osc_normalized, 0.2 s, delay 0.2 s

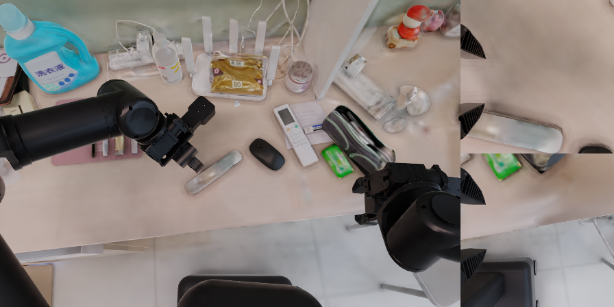R 286 -290 111, 0 0 -100, -100 5 0, 54. L 418 133 45, 9 -8 -99, -66 -75 0, 54. Camera 167 11 849, 32 1 -95, 1 -100 -1

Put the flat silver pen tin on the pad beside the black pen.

[0.000, 0.000, 0.000, 0.000, 0.000, 0.000, -0.14, -0.029, -0.031, 0.006, -0.015, -0.010, -0.033, -0.13]
